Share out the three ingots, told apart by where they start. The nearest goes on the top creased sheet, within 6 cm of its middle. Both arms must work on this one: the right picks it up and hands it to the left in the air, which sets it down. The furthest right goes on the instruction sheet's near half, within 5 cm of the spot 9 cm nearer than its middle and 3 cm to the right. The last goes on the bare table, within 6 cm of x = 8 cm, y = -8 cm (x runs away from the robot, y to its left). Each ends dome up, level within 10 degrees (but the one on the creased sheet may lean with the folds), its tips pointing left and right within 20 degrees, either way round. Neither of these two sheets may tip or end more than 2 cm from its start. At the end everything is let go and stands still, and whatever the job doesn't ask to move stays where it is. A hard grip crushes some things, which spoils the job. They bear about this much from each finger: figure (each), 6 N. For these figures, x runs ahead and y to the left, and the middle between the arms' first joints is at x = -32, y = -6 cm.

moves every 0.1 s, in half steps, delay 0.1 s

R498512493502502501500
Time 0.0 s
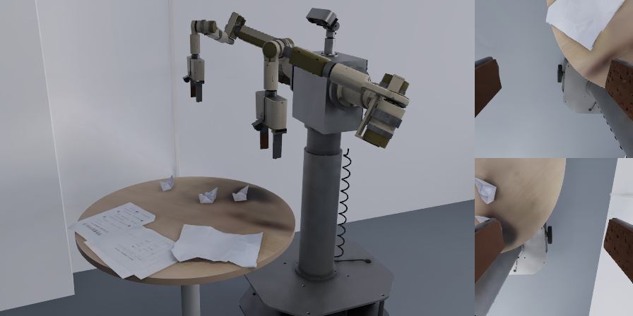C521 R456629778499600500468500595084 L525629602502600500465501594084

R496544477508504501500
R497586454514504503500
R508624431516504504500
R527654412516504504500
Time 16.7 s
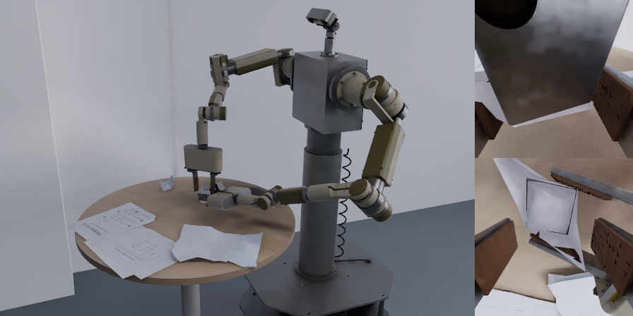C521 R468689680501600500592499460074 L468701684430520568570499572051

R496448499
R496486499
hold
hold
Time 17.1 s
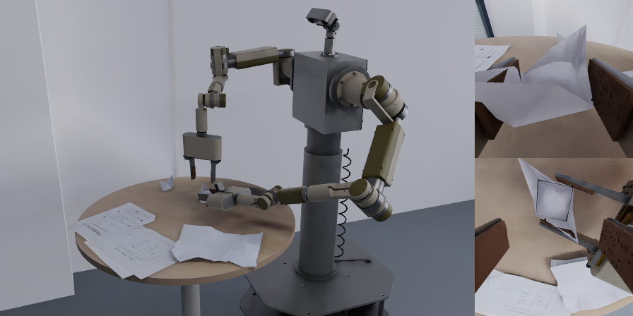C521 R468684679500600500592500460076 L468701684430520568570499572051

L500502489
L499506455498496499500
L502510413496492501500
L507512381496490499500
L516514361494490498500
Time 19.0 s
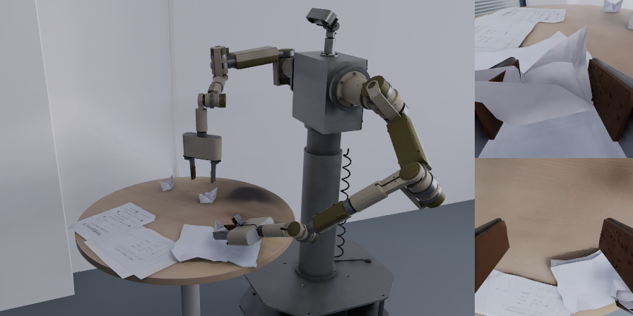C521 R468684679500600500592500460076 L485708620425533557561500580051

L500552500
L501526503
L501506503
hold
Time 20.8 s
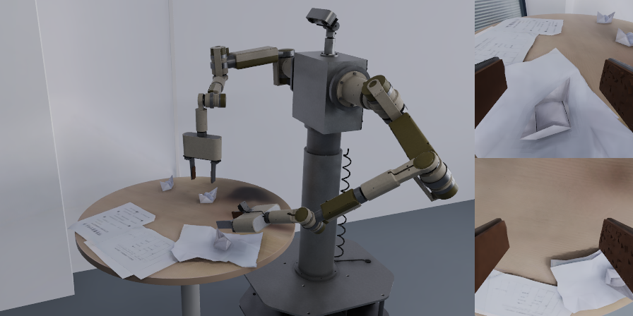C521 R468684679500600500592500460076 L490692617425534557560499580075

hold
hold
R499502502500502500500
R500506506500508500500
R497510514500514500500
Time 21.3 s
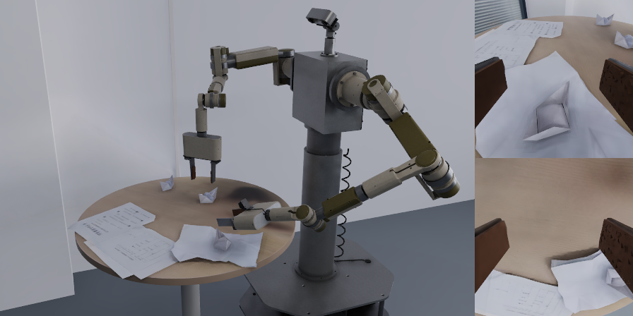C521 R468684680500600500590500457076 L490692617425534557561500580075

R496516522500520500500
R494520528500526500500
R495524532500532500500
R497526537500536500500
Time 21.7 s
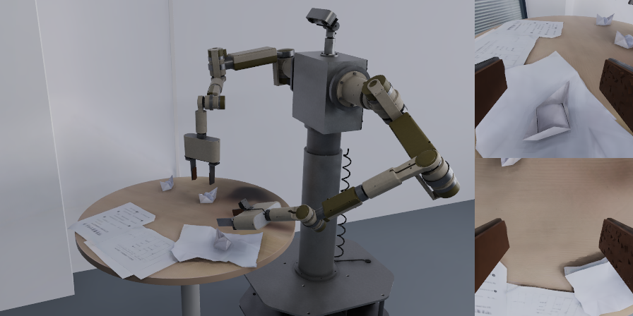C521 R467688686500600500580500440076 L490692617425534557560500580075

R498528542500538500500
R496530545502542501500
R499532549502544501500
R504532548500542500500
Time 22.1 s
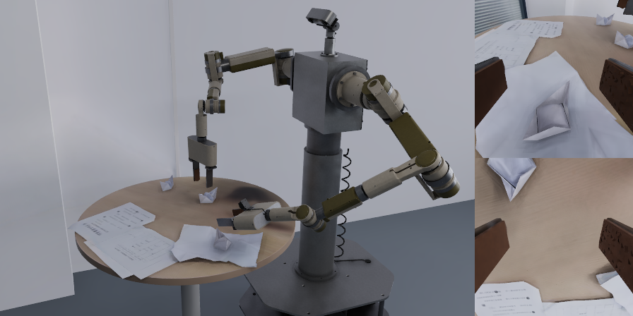C521 R467695695500600501556501417076 L490692617425534557560500580075

R503530550500542500500
R506528549500544500500
R506528547498542499500
R509526546498538499500
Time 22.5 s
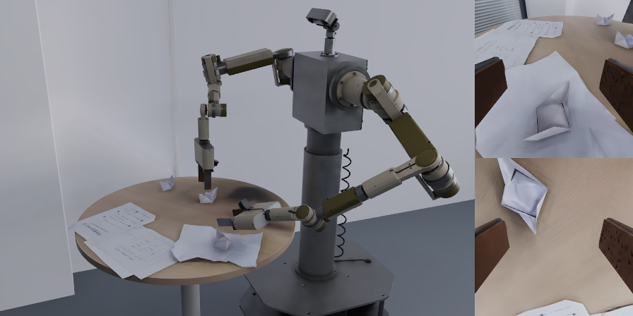C521 R468701705500600500526500403076 L490692617425534557560500580075

R510522544501536498500
R509518539501532498500
R507516532500528500500
R508514526500522500500
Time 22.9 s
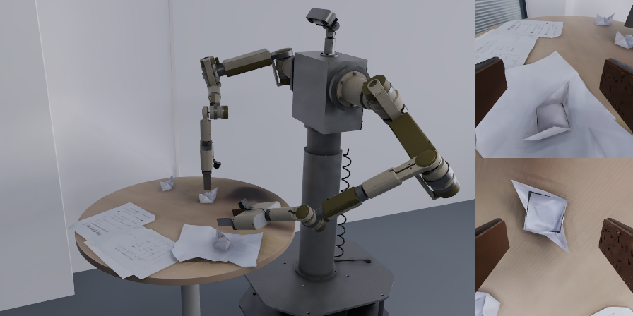C521 R470704713500600500500500400076 L490692617425534557560500580075

R506510519500516500500
R504506512500510500500
R502502505
hold
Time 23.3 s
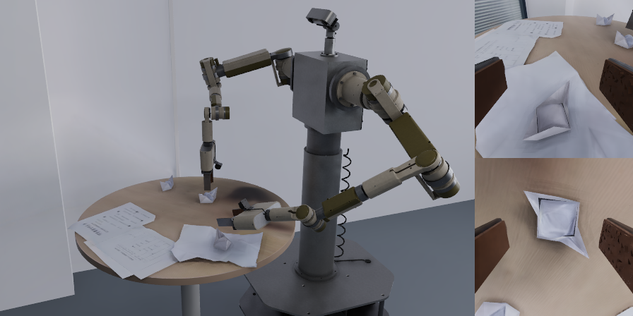C521 R471706716500600500493500400076 L490692617425534557560500580075

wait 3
R495530496
R485586495500502500500
R490598498
R502550501
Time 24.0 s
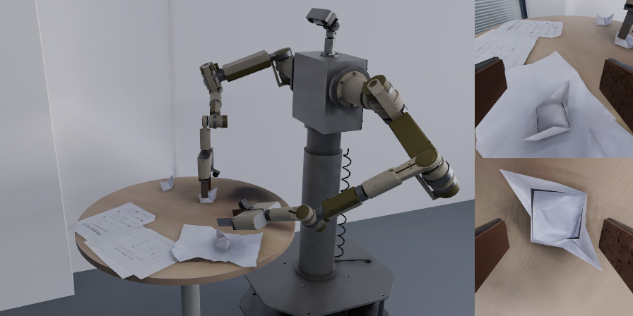C521 R468720716500600500490500400076 L490692617425534557560500580075

R504510501
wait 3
R501502498
R501502496
R503502497
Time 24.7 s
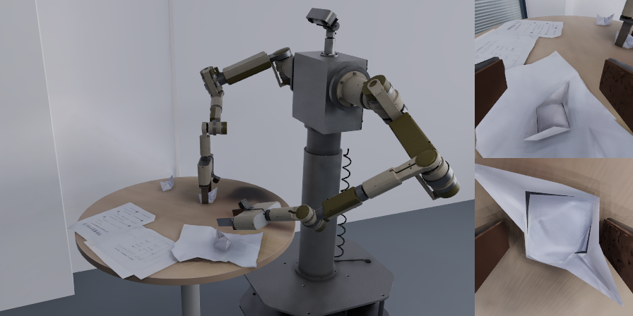C521 R469721716501600500491500400076 L490692617425534557560500580075

hold
R500502500
R500504500
R500504500
R500504500
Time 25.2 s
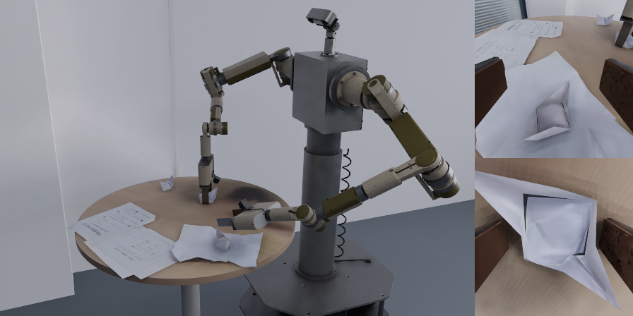C521 R469721715500600500491500400076 L490692617425534557560500580075

R500504500
R500504500
R500504500
R500504500
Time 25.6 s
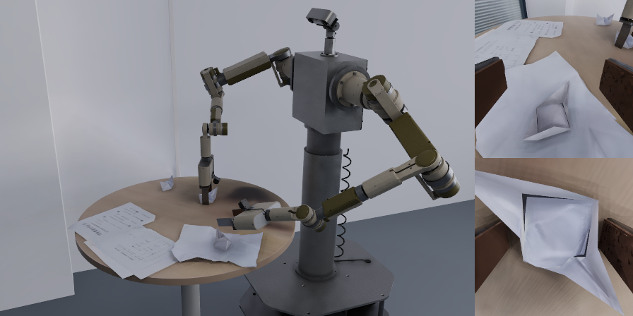C521 R469722715500600500491500400076 L490692617425534557560500580075

R500500500
hold
R499500502
R499498502
hold
R501502498500502500480
R501504498500502500480
R501502498500500500494
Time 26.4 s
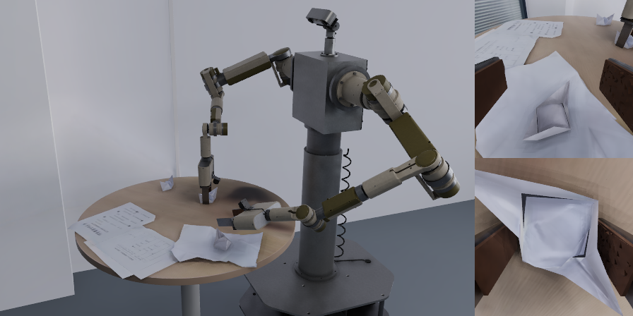C521 R469722715500600500491500400058 L490692617425534557560500580075

R501502498500500500493
R500502500500500500494
hold
hold
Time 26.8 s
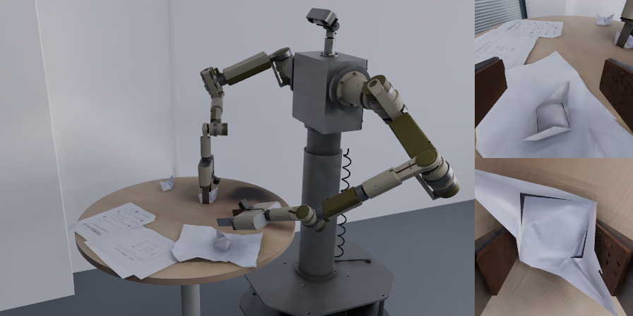C521 R469721715500600500491500400053 L490692617425534557560500580075

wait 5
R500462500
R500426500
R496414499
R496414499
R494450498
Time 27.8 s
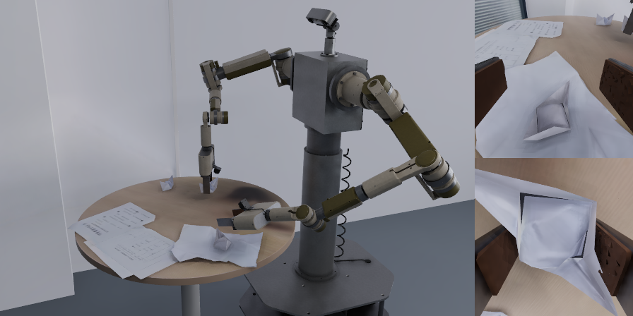C521 R470705715501600500491500400053 L490692617425534557560500580075

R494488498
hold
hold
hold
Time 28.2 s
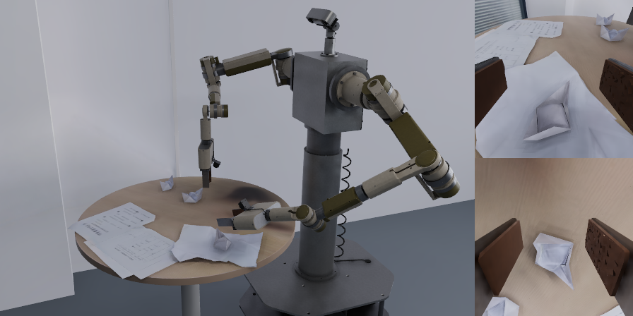C521 R469703714500600500491500400052 L490692617425534557560500580075

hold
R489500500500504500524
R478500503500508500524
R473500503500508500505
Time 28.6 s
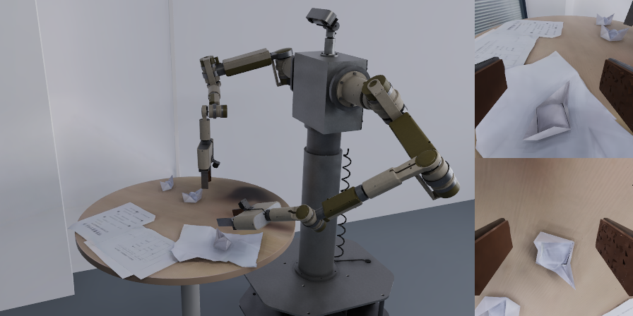C521 R467704715501600500488500401076 L490692617425534557560500580075

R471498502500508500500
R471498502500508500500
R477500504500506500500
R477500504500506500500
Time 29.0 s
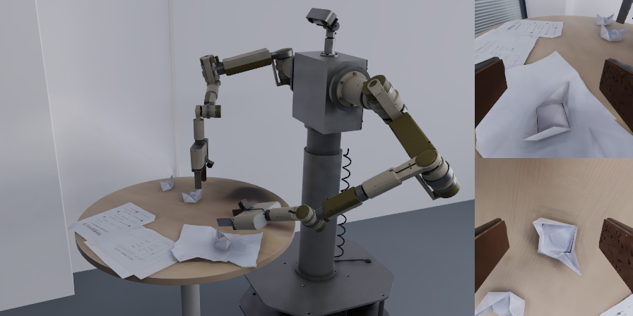C521 R462704716501600500483500402076 L490692617425534557560500580075

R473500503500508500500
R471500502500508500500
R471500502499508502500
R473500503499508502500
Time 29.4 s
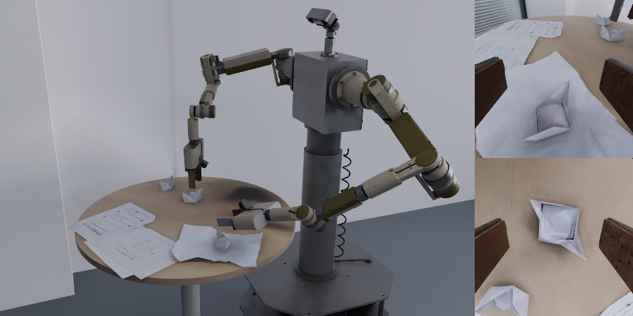C521 R456704716500600500477500403076 L490692617425534557560500580075

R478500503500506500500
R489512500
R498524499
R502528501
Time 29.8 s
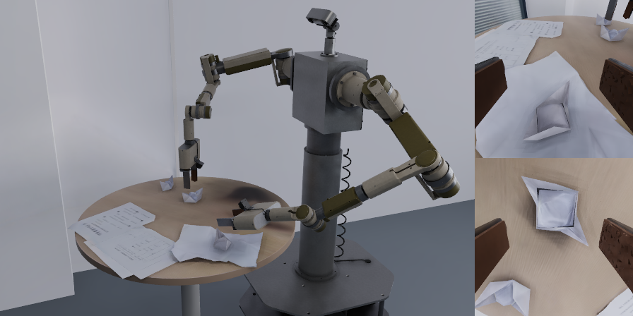C521 R452706717500600500473500404076 L490692617425534557560500580075

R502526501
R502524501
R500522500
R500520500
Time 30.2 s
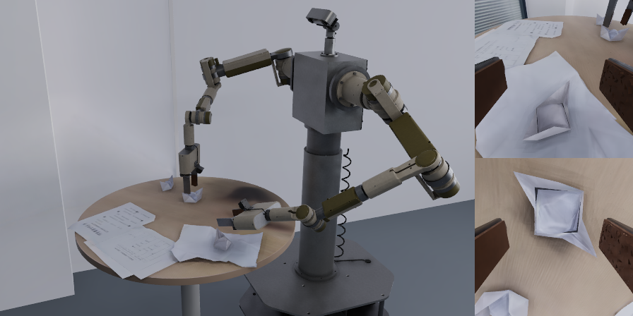C521 R452711717500600500473500404076 L490692617425534557560500580075

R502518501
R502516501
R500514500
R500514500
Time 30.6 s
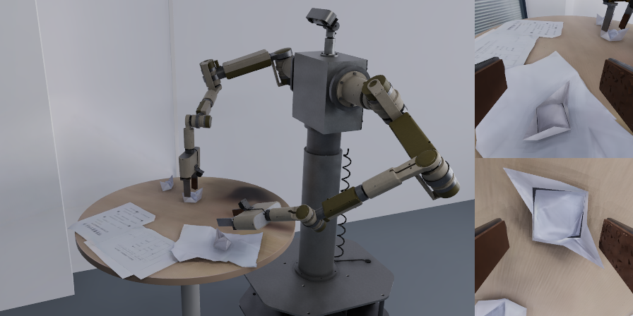C521 R452714717500600500473500404076 L490692617425534557560500580075

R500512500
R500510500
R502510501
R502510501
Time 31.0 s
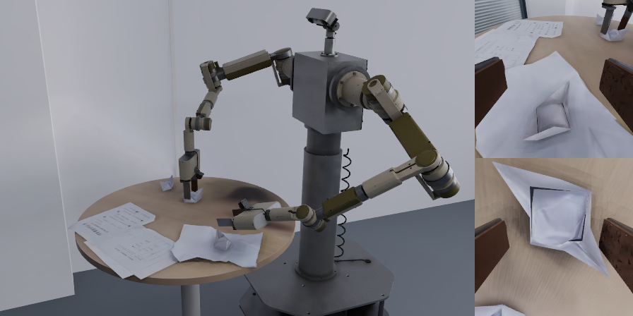C521 R452717717500600500473500404076 L490692617425534557560500580075

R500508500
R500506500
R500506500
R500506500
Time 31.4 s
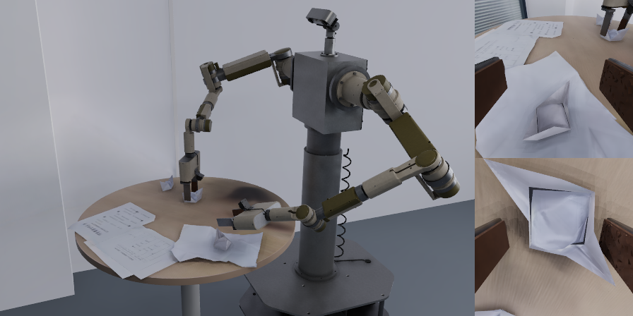C521 R452718717500600500473500404076 L490692617425534557560500580075

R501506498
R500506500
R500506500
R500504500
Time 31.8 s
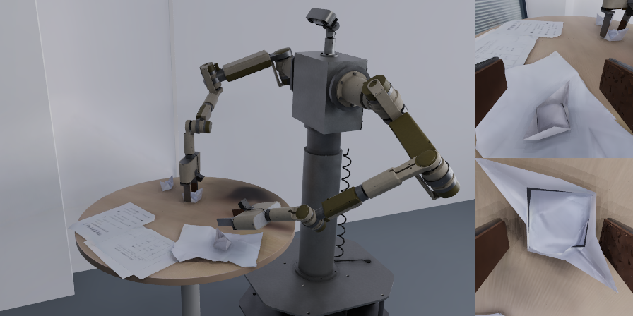C521 R452719717500600500473500404076 L490692617425534557560500580075

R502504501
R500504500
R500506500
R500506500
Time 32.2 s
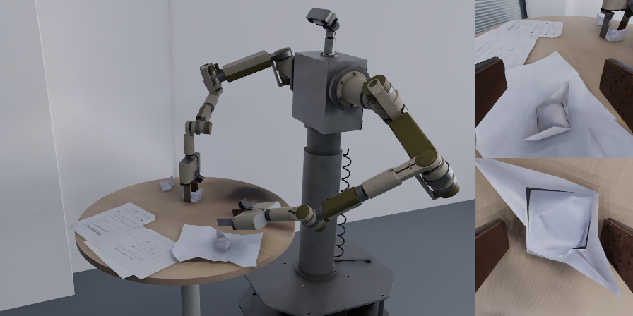C521 R452720717500600500473500404076 L490692617425534557560500580075

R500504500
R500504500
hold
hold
